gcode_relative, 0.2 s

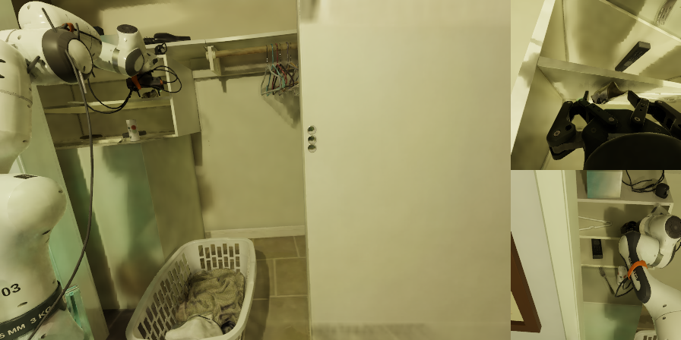R 605 -552 1025, 71 -38 -59, 47 88 0, 88. Camera -593 -81 867, 70 -68 -23, -71 -70 -9

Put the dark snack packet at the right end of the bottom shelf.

G91 G1 X0.8 Y-0.9 Z0.7 A0.0 B0.0 C0.0 S51.0
